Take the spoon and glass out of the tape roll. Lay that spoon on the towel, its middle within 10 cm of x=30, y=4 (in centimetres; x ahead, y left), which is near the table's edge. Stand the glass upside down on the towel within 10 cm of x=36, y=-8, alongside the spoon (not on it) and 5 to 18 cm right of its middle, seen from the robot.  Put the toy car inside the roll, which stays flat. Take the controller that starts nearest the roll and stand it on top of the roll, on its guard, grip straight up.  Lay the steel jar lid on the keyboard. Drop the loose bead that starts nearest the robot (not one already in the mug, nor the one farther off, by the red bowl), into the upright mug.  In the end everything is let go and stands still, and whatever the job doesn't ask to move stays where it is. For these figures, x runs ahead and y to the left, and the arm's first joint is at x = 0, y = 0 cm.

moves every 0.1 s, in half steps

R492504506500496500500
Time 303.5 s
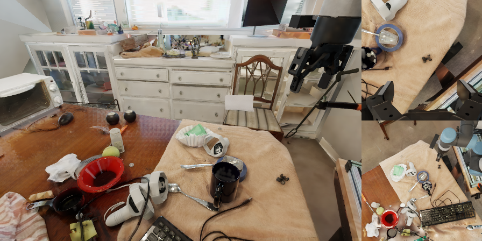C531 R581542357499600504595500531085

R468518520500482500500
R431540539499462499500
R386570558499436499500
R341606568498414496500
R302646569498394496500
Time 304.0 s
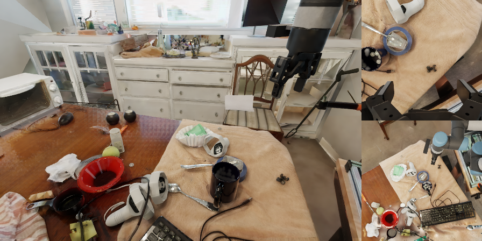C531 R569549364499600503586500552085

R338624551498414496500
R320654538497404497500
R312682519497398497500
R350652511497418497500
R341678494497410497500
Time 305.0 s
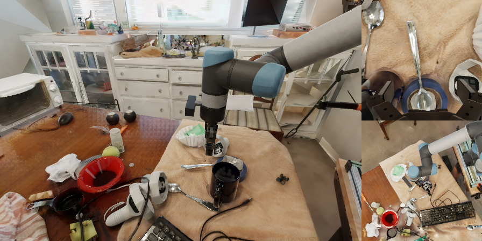C531 R523596367500600500514500599085

R457578476499468499500
R474550484499480499500
R487528491500490500500
R493516493
R497508494
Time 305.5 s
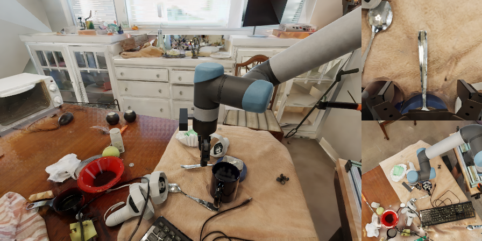C531 R518605364500600500500500600085

R500506497
R503504497
R504502498
R504500498
hold
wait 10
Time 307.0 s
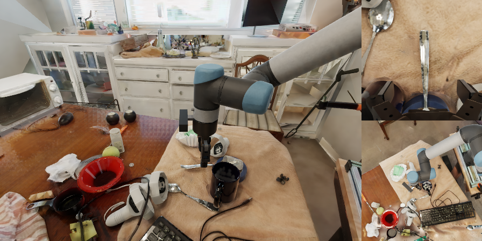C531 R518606364500600500500500600085

R501512501500500500460
R501524501500500500460
R501532501500500500460
R501540501
R503544500499500499464
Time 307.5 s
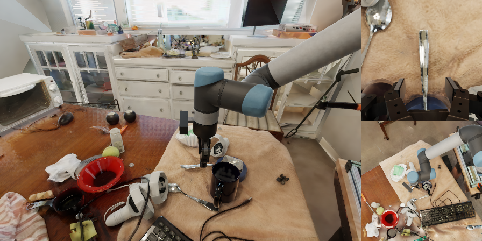C531 R518608364500600500500500600050

R503546500499500499480
R503548500499500499489
R501538499500500500489
R500528500
R500518500500500500466
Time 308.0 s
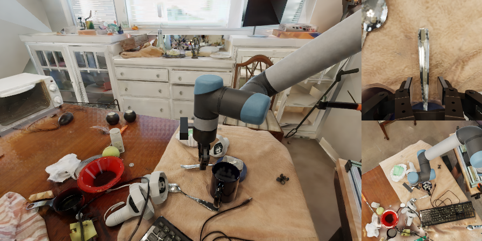C531 R518613364500600500500500600034

R501512499500500500466
R501510499499500499466
R501508499
R501508499499500499481
R500506500500500500488
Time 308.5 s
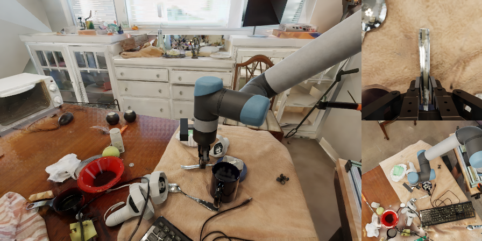C531 R518615364500600500501500600012

R500504500500498500488
R500500500500498500488
hold
hold
hold
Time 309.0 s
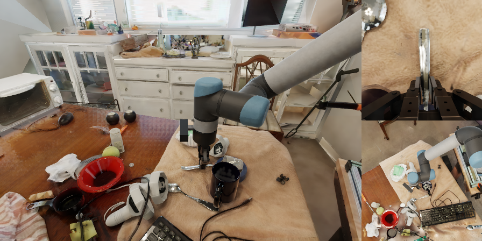C531 R518615364500600500500500600012

hold
R496492499500500506490
R492484500500500511490
R484480499501502514490
R480476501501502514490
R475476501501500514490
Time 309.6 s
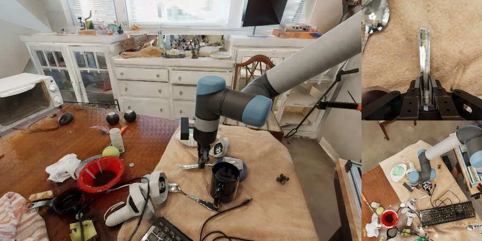C531 R517614364496600500500500600011

R472476501500500511490
R466478501502500510490
R459480503502500507490
R453482503502500507490
R449484502
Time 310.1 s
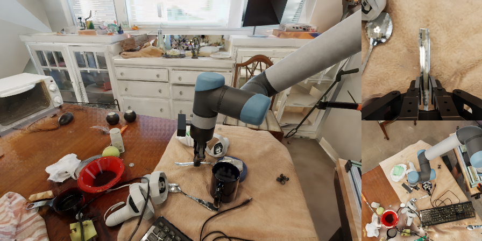C531 R512611364492600500500500600011

R446488502
R445490501
R450492500
R452476499
R453462500
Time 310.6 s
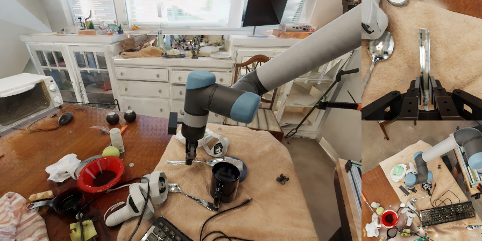C531 R506610364491600500500500600011

R480440504500512500490
R509424508500522500490
R550414514500536500490
R580406520501548501490
R604404523501558501490
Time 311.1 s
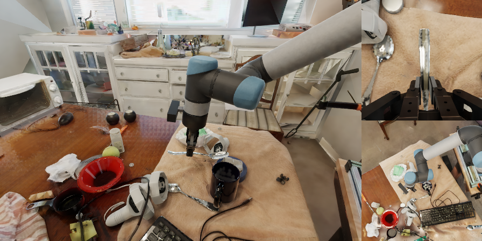C531 R508599366491600501512500599011

R618404526501564501490
R627406528501566501490
R631406526501568501490
R633408528501568501490
R634408526501568501490
